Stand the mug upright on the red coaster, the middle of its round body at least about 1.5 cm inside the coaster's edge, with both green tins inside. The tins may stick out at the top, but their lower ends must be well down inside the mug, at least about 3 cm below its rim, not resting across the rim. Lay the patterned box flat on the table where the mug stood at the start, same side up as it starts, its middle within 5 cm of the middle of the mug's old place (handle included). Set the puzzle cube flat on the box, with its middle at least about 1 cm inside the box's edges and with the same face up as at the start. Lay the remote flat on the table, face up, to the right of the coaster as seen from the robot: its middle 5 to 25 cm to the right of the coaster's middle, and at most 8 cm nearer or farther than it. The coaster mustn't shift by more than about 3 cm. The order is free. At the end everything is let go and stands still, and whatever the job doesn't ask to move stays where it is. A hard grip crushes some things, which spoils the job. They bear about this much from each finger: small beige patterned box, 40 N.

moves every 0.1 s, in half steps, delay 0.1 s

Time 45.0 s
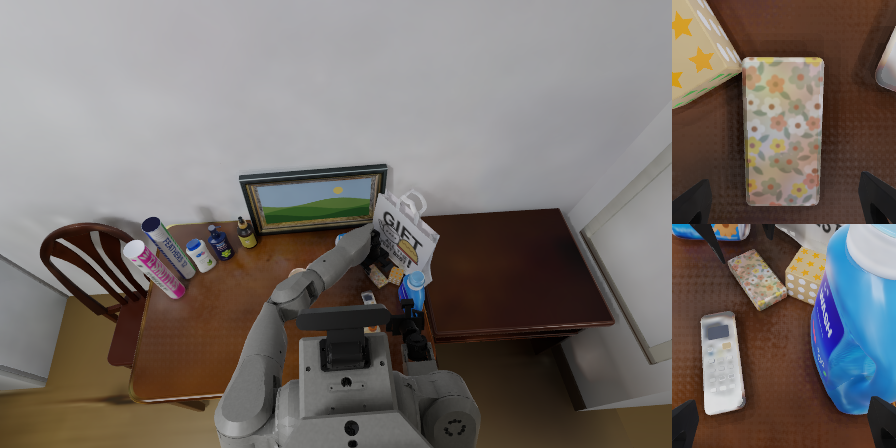C557 R554827364493563577600503507089e559808214 L536854421515597479420500440077e460778351

L504508496
L509516492
L511536488
L516550485500498500500
L514558480
L511554479
L508536488
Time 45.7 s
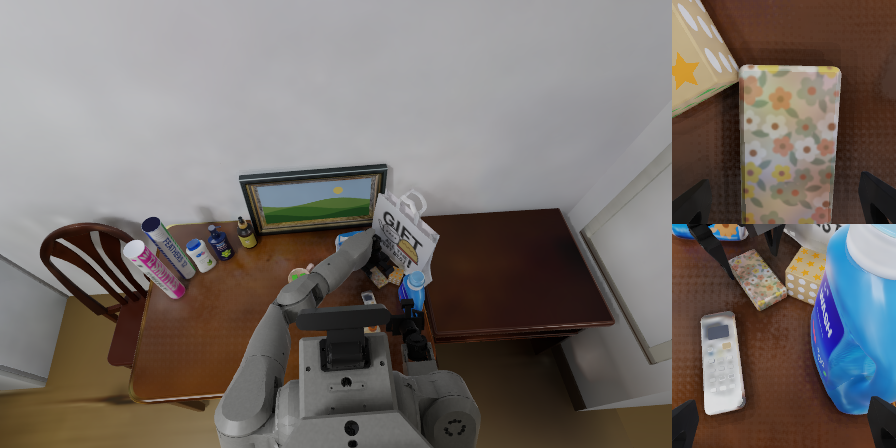C557 R554827364493563577600503507089e559808214 L538864419516597479421500438077e464779350

L505522493
L504510496500502500495
L503504497501502499495
L503504497500500500491
L500504497500500500491
